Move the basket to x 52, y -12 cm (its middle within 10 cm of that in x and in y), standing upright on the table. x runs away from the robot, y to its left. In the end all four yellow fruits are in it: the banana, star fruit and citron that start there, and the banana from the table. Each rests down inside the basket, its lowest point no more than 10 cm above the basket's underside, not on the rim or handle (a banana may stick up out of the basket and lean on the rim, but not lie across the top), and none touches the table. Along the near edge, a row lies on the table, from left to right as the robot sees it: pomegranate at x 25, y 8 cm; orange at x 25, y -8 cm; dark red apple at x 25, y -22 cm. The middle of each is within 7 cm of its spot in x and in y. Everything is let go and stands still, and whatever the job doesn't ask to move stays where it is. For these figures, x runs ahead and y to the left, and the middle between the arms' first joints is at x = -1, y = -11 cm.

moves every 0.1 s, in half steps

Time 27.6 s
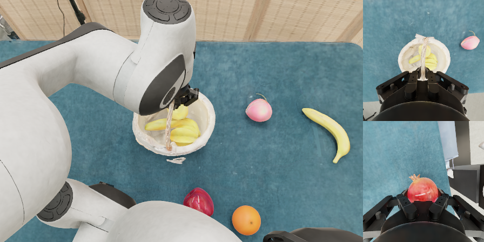C568 R451700260499600498472498404076e527557227 L498658325499600499600501490008e446548228

R499510503 L503508501500498500493
R502512503 L503510501
R502512503 L502510503500498500493
R503510505 L502506503
R500504504 L501504502
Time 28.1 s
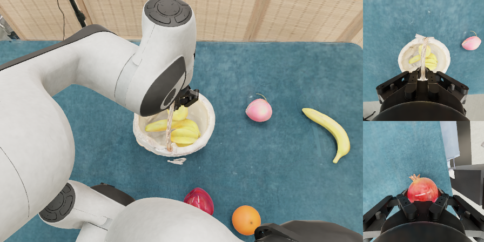C568 R451703260499600498472498404076e525559229 L499660325499600499600501491008e446548229

R500502504 L501504502
R502502503502500499514 L501504502502498499540
R502502503502500499509 L501506502502498499540
R502502503502500499509 L501504502500500500540
R502502503 L499504498500500500540
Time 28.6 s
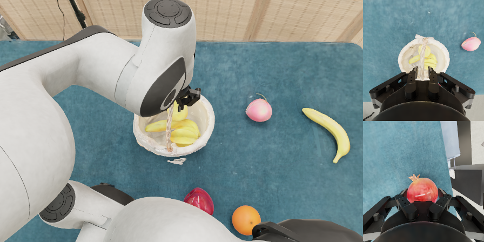C568 R451704260499600498472498404085e525559229 L499660325500600499600500492034e446548229

R502498503 L500504500500500500530
R502498503 L500504500500500500521
R502498503 L500504500500500500512
hold
hold
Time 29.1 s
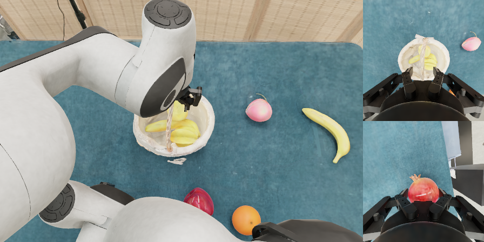C568 R451704261500600499472499404085e525558228 L499660325500600500600500492059e446548228

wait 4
R502464499 L500468500
R502426499 L500434500
R515392498 L479404496
R530388497 L460400490
R553430496495508498500 L444432490
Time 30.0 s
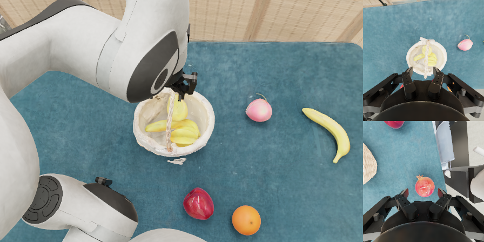C568 R455683262500600500471500404085e533549217 L493642325499600500600501493059e443544221

R566466495494516497500 L443454493
R571490495494516497500 L447470491
R543490499496510497500 L466478492
R545490498496510497500 L463474491
R554498495495514496500 L458472491
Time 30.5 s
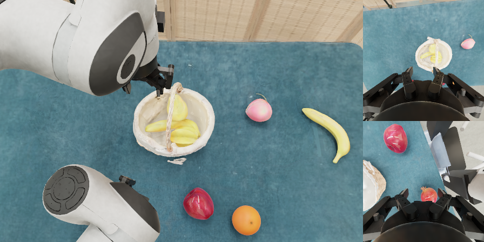C568 R469680261504600496459498409085e539544207 L482634324499600500600501493059e440542214

R576502501495516496500 L442462491
R551498501496510497500 L458470491
R545498498496510497500 L465474490
R555498497496514497500 L459476493
R578498500495518496500 L441462492
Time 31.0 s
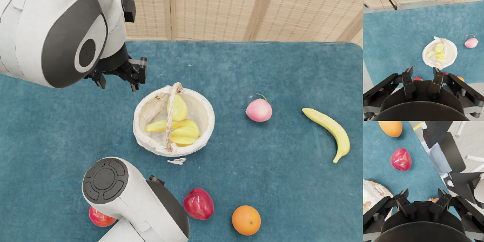C568 R486679261507599492447497415085e543542201 L469626322499600500600501493059e438541208

R552498499496510497500 L460470490
R545500498496510497500 L466476489
R556500499496514497500 L459474493
R578498500495516496500 L441462492
R551498501496510497500 L458470491
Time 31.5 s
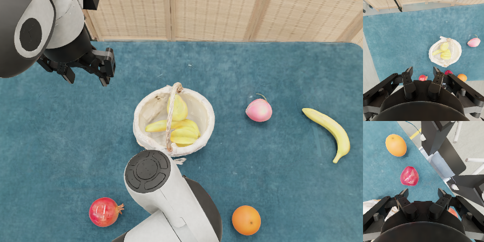C568 R502679261510599488437497422085e547540195 L456618321499600500600501493059e436540203

R545500498496510497500 L467476491
R556500499496514497500 L459474493
R578498500495518496500 L441460492
R548498501496510497500 L457468492
R543498499496510497500 L474478494
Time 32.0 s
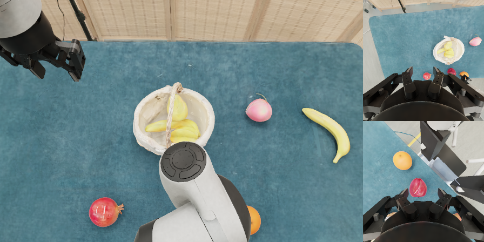C568 R515679261511598484428497431085e549540192 L446611319500600500600500493059e434539199

R556500499495514496500 L470482496
R579498502495516496500 L458472494
R552498503498510497500 L468478492
R547500502498510497500 L493492495
R556500499495514496500 L504502500
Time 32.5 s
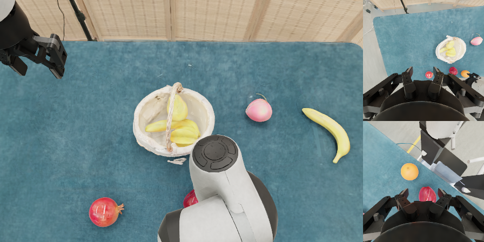C568 R530679261513597479420498441085e551540190 L440608319500600500600500492059e434539198

R569500501495514496500
R554498502498510497500
R536498498498508497500
R531498499499506498500
R529500502497506499500
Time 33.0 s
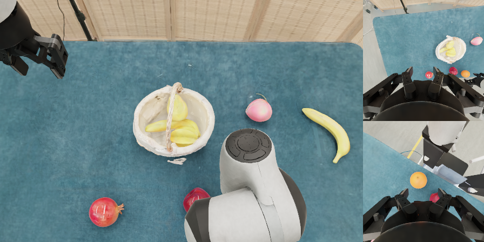C568 R542679261513596476414499448085e552540189 L440608319500600500600500492059e434539198

R522500502
R518500499499504498500
R514500501
R516500500499502498500
R516500500497504499500
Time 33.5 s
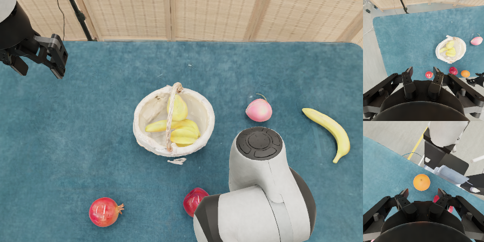C568 R546678261514596474413499451085e553539189 L440608319500600500600500492059e434539198

R516500500
R508500502
hold
hold
hold
R503530496
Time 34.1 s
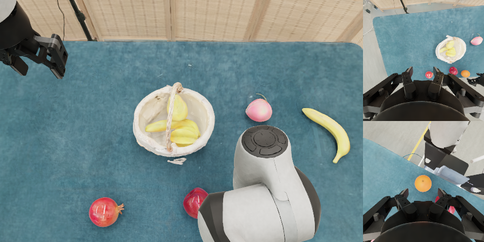C568 R548679261513595473412499452085e553540191 L440608319500600500600500492059e434539198

R507560492
R505554493
R507550492
R507542492
R508558486
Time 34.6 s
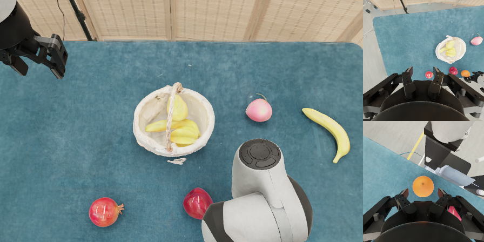C568 R549692258513595473412499452085e554541201 L440608319500600500600500492059e434539198

R507548492
R505530497
R504522495
R503524494
R504520495
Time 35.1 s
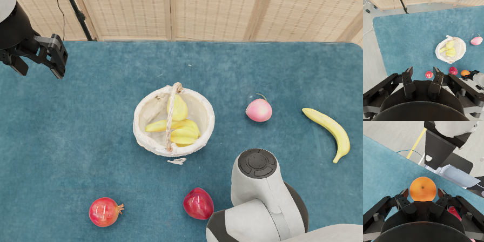C568 R550700256513595473412499452085e555543211 L440608319500600500600500492059e434539198

R503516496
R503514496
R503516496
R503514498
R503508498
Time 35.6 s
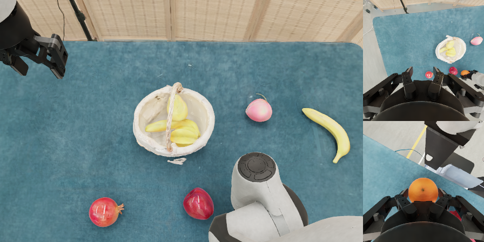C568 R551703256513595473412499452085e556544214 L440608319500600500600500492059e434539198

R502504499
R502502499502500499460
R502504499502500499460
R500504500502500499460
R499504498501500502460
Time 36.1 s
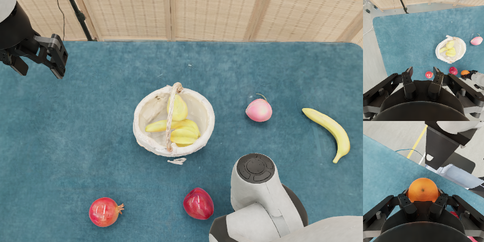C568 R551704256514595474413500452074e556544214 L440608319500600500600500492059e434539198

R499504498501502502460
R499504498501502502460
R499504498501500502460
R499504498
R501504497
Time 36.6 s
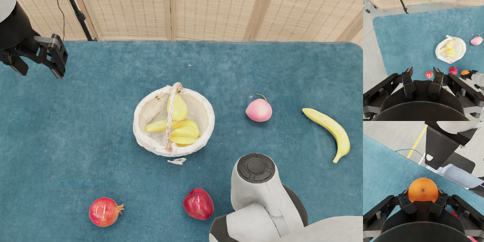C568 R551703256514595474412499452073e555544212 L440608319500600500600500492059e434539198

R501504497
R499472498
R499438498
R481402499
R464392497
R432416497
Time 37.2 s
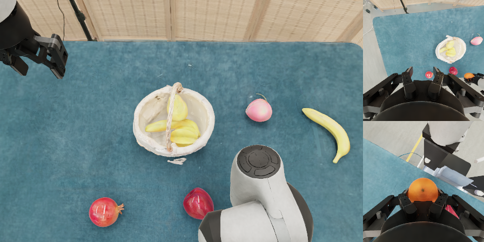C568 R546685256514596475413500451073e553540193 L440608319500600500600500492059e434539198

R416434501
R412468503
R421486502
R430498502
R455500502
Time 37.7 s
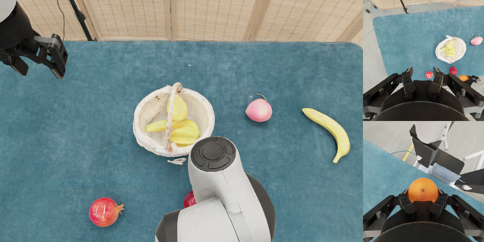C568 R527679257514596474413499451073e550540190 L440608319500600500600500492059e434539198

R454498503
R446498502
R420500503
R448500501
R458502503
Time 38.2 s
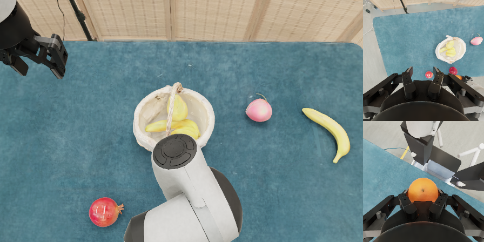C568 R514679257514596474413499451073e548540195 L440608319500600500600500492059e434539198

R449504503
R420504503
R448504501
R463514502
R456526504
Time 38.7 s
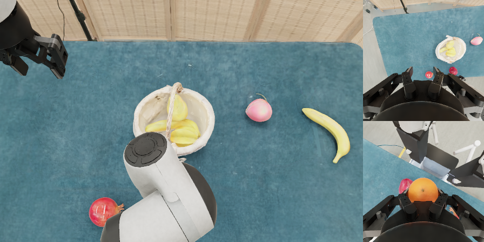C568 R500681258513596474412499452073e545542203 L440608319500600500600500492059e434539198

R429538505
R444550506
R467556507
R480556504
R481542503
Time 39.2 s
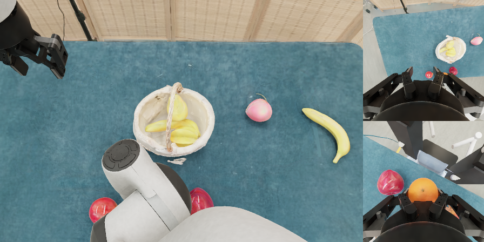C568 R489693258513596474412499452073e541548218 L440608319500600500600500492059e434539198

R489532504
R497528502
R498528501
R498522501
R497516502
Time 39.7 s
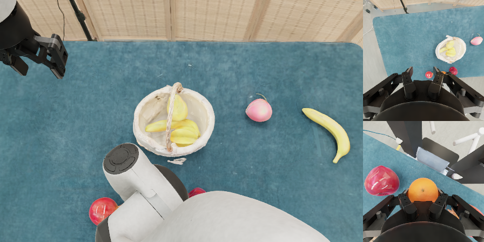C568 R489700258513596474412499452073e538551224 L440608319500600500600500492059e434539198

R498514501e483506503
R499516503e480506502
R497514502
R496510500
R499506503
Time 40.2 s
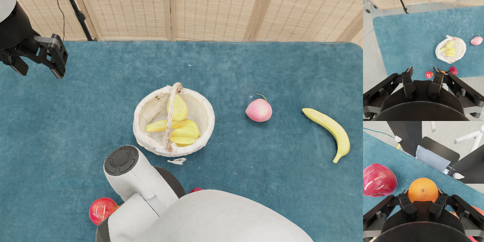C568 R488703258514596474412499452073e536552225 L440608319500600500600500492059e434539198

hold
R498502501500500500514
R498504501500500500512
R499502503500500500512e490500494
R501500502500500500507e491498491
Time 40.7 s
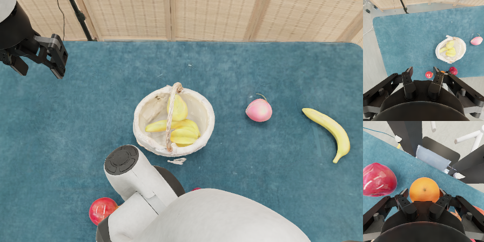C568 R488704259514595474412499452085e535553226 L440608319500600500600500492059e434539198

hold
hold
hold
hold
hold
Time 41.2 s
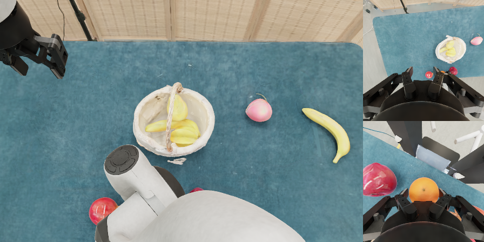C568 R488703259514595474412499452085e535552225 L440608319500600500600500492059e434539198

hold
hold
hold
hold
R493466508
R489432517
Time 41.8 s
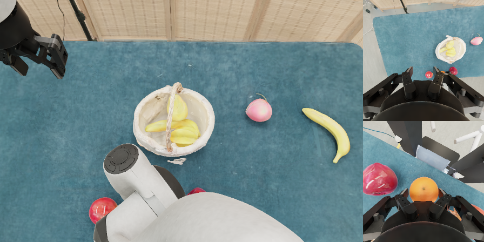C568 R488700260513596474412499452085e535551223 L440608319500600500600500492059e434539198

R499398530
R512394534
R541434532503504501500
R558468527505506502500
R571492520508504502500
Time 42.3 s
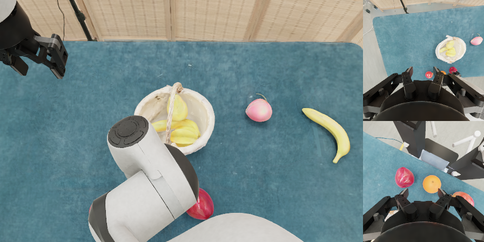C568 R496682268512596476411500454085e543544211 L440608319500600500600500492059e434539198

R544494514
R542494513505502502500
R552502515505504502500
R577504524508506502500
R554502516505502502500
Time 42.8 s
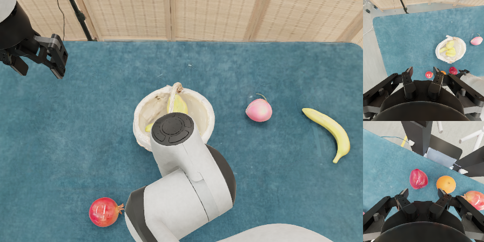C568 R510681272509598481410500457085e548542206 L440608319500600500600500492059e434539198

R545502512504502500500
R553502517507504501500
R577502524510506501500
R554502516507502501500
R543502512504502500495
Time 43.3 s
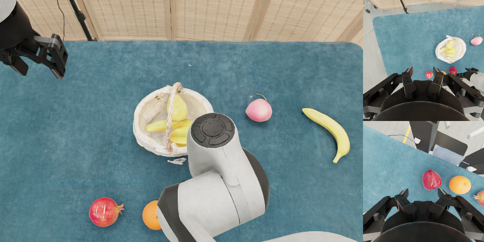C568 R523681276507599486408501460084e551541202 L440608319500600500600500492059e434539198

R554502518505504502495
R577502524508504502500
R554502516507502501500
R543502512506502499500
R553502517507504501500
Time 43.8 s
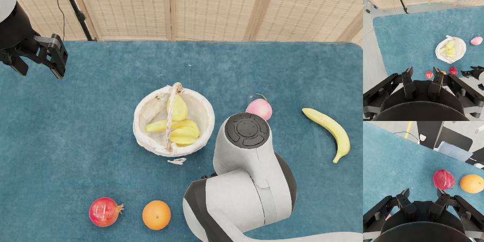C568 R537682280505599491407502464080e554541201 L440608319500600500600500492059e434539198

R579502523508506502500
R555502513
R543502512504502500500
R551502518507502501500
R577502524508504502500
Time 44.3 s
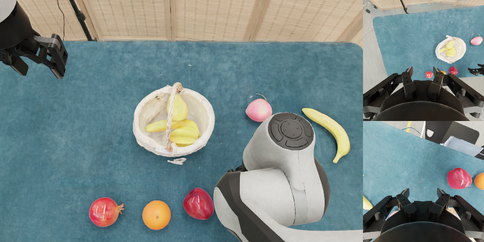C568 R552682285503600497405502467080e557541201 L440608319500600500600500492059e434539198

R555504513
R544504514504504500500
R550504520505504502500
R575504525508504502500
R553504517
